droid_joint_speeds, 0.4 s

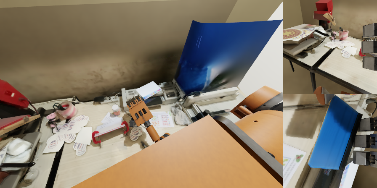R joints 87 -92 -114 -70 19 -44 -42, 458 -138 102, 26 -13 -96, -67 69 -27, 64, tips -131 -44 139, -175 -127 128, -143 -149 127, -117 -174 116. L joints -31 -28 1 116 -33 71 -42, -33 318 271, 45 70 -56, 89 -27 37, 93, tips -132 47 138, -185 153 123, -160 181 122, -131 205 111. Torso joints 599. Base. Head -25 48. Camera 83 -25 783, 59 -27 -76, -42 -91 0

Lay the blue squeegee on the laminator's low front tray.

[0.02, -0.05, 0.03, 0.07, 0.04, -0.03, -0.06, 0.45, 0.000, 0.000, 0.000, 0.000, 0.000, 0.000, 0.000, 0.000, 0.000, 0.000, 0.000, 0.000, 0.00, 0.00, 0.00, 0.00, 0.00, 0.00, 0.00, 0.24, 0.000, 0.000, 0.000, 0.000, 0.000, 0.000, 0.000, 0.000, 0.000, 0.000, 0.000, 0.000, 0.000, 0.000, 0.000, 0.000, 0.00, 0.00]
